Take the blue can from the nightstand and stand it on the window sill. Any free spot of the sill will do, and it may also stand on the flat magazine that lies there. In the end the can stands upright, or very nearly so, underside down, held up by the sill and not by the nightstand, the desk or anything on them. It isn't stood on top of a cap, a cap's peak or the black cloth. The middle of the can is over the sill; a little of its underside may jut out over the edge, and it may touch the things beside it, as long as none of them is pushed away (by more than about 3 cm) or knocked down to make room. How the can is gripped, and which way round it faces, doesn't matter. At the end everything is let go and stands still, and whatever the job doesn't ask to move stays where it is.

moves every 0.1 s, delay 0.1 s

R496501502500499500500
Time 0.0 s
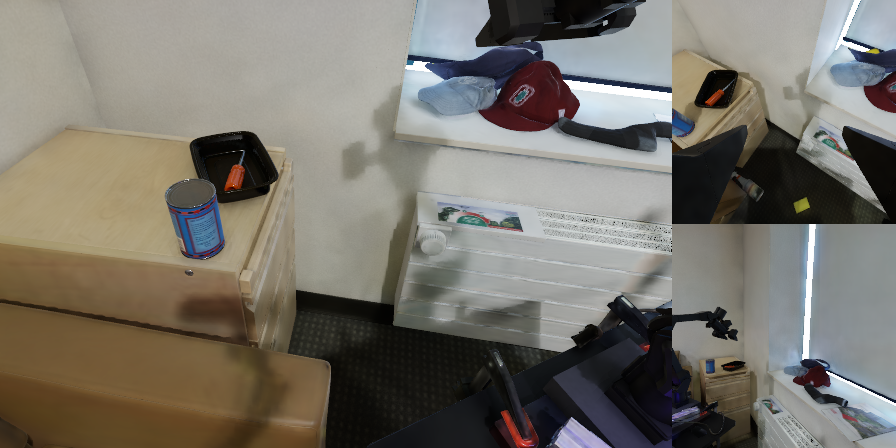C541 R557535378468564570591500542086

R482505508500496500500
R464510515501492500500
R445516519501489501500
R428523519501486501500
R414530514501483501500
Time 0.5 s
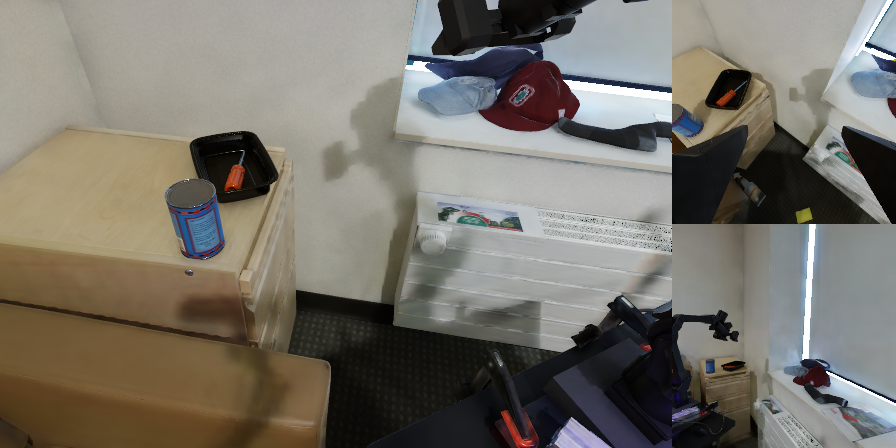C541 R537542385458563565584500555086

R404537505502481501500
R398544493502481501500
R398551481502481501500
R403554469501482501500
R412555460501482501500
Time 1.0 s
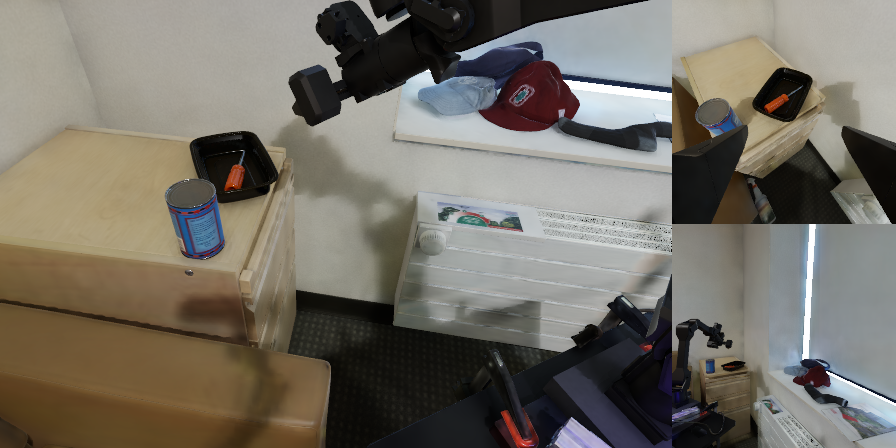C541 R488566379438561549562499579086

R425551457501484502500
R441543458501487502500
R457533464501490501500
R475520478501494501500
R490508492
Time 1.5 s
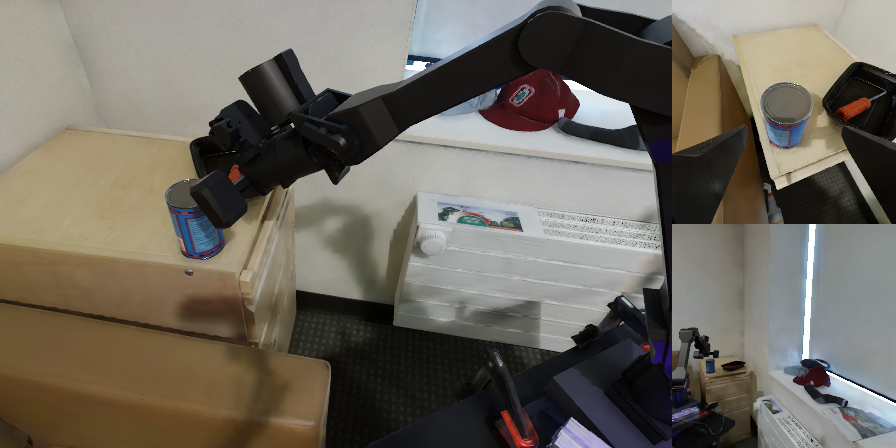C541 R462587361428559536544499590086

R498501499
hold
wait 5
R495503503
R482511509
R470522517
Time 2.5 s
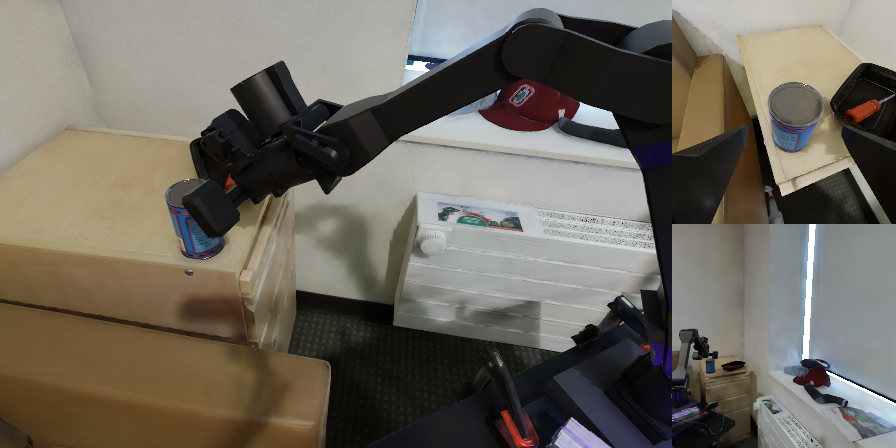C541 R459588362427559536544499590086

R465531520
R469531517499501500500
R480523511
R491511504
R497502501
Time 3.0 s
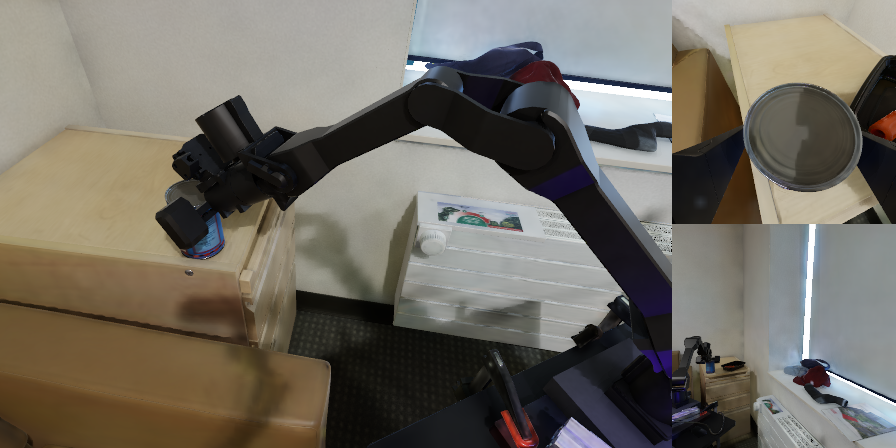C541 R447601369428559536545499589086

hold
hold
R500501498
hold
R500500499500500500460
R500500501500500500460
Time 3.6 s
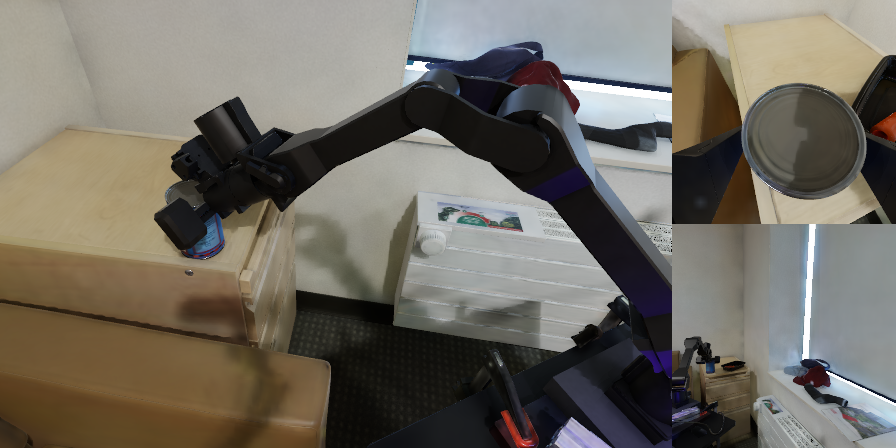C541 R447601369428559537545499589073

R500500501500500500460
R500500499500500500460
R505485497500500500460
R511470495500500500460
R526465497500501500490
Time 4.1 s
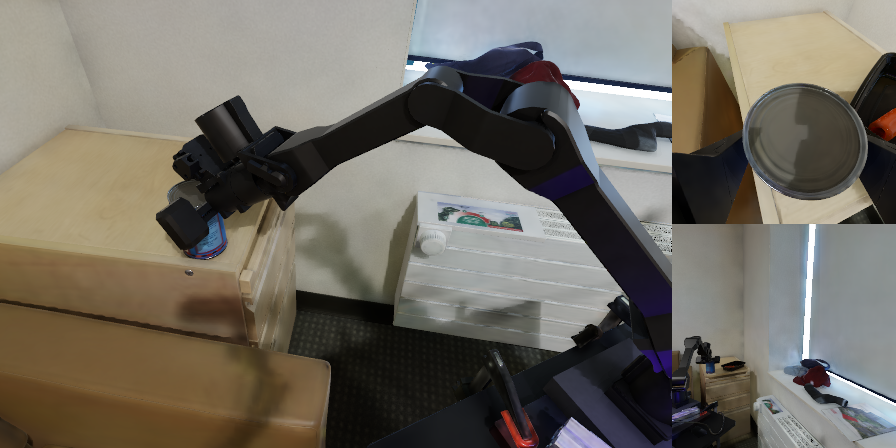C541 R450599368430562536546499589070

R536462501501503502490
R543468503501504501490
R543468504501505501490
R543467503501505501490
R543466503501505501490
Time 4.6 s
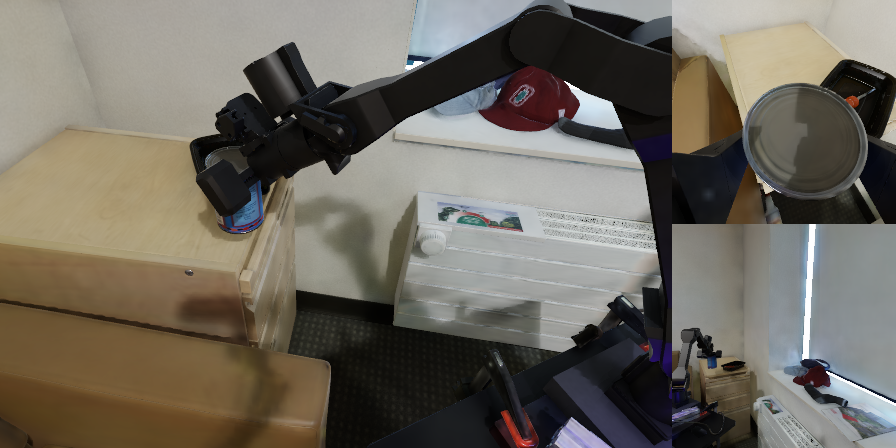C541 R467584369431561540550499586070

R543467503500505501490
R543467503500505501490
R526480502500503501490
R508491501
R499498499
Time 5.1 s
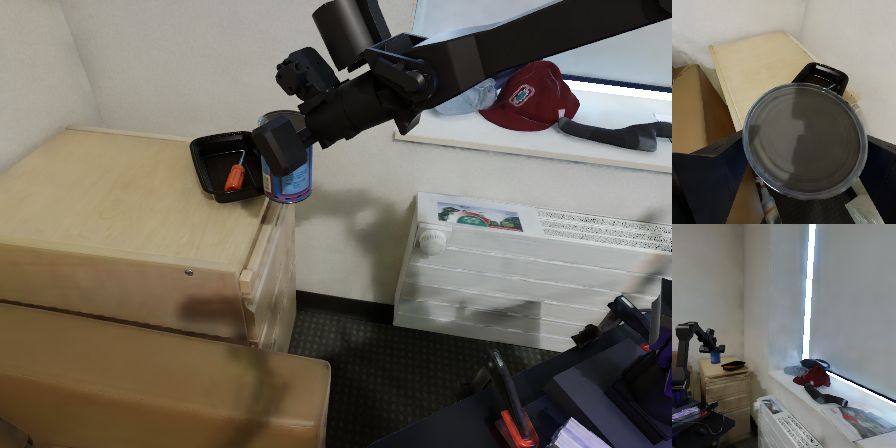C541 R485571370434560545557500582070

R499497499
R499496500
R500496501
R500496501
R500498500
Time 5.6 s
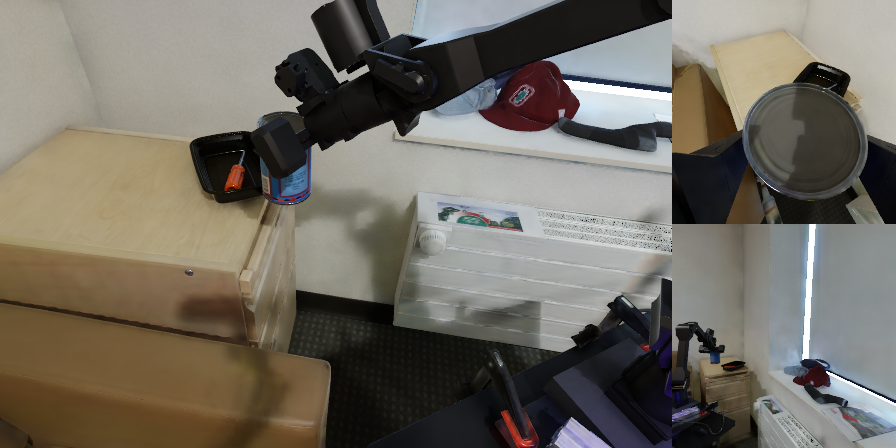C541 R485571370434560545556500583070

hold
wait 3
R501500506501501500490
R507500526501506500490
R518501552500511500490
R532503576500516500490
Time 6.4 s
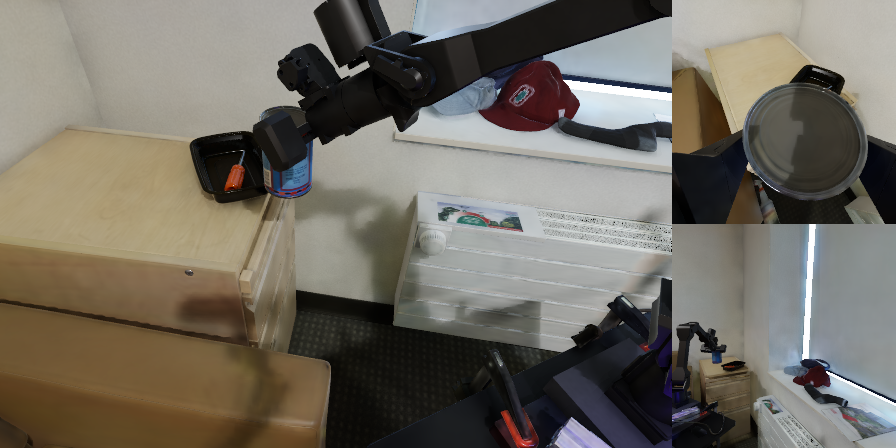C541 R487570379437559550562499579070

R547505594500521499490
R563508605500524500490
R582510609500525500490
R600513607500527500490
R614514599500527500490
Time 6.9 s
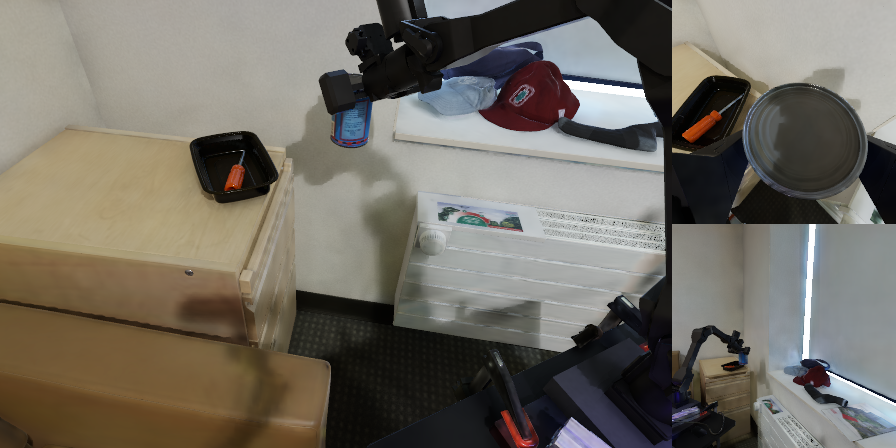C541 R522576430463560571588499547070

R623516585500526500490
R625518568500524500490
R619518551499522500490
R602515535500518500490
R578511522500514500490
